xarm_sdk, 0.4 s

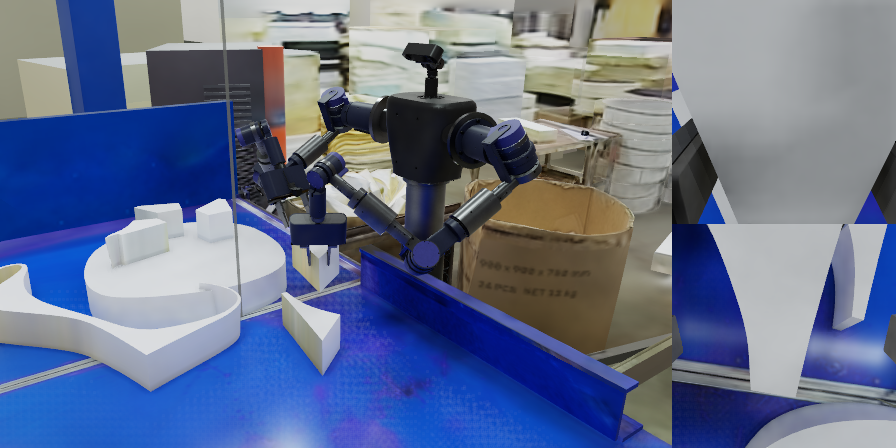R 448 -28 309, -7 50 -86, 99 14 1, 90. L 464 113 225, -21 -31 -93, -84 54 1, 47. Camera 1325 1482 931, -52 -78 -34, -83 56 0
right.set_servo_cartesian([448.5, -28.1, 308.7, 179.6, -30.3, 98.5])
right.set_gripper_position(850)
left.set_servo_cartesian([464.2, 113.1, 225.2, 179.6, -21.9, -122.5])
left.set_gripper_position(448)

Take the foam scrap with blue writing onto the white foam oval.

right.set_servo_cartesian([449.6, -25.0, 308.9, 179.4, -29.9, 98.4])
right.set_gripper_position(843)
left.set_servo_cartesian([463.9, 110.4, 225.2, 179.6, -21.7, -122.5])
left.set_gripper_position(25)
